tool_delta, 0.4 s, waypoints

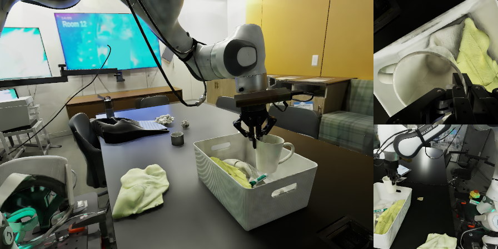R 205 269 603, 10 99 -5, -99 11 12, 6. Camera 517, -2 30 95, 100 6 0

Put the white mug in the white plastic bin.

R487482570500496497494
